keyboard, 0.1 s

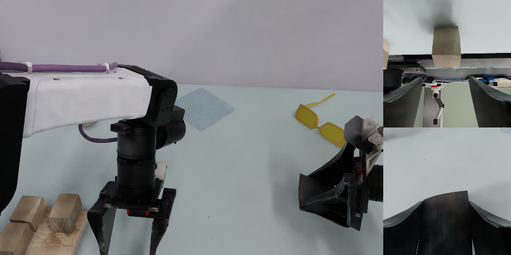R 214 468 360, -89 27 37, 38 1 92, 61. L -90 478 252, -5 89 -45, 100 1 -9, 67. Camera 565, 1 67 75, 100 -1 0

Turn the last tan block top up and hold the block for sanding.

R> x18 L> f7 x1
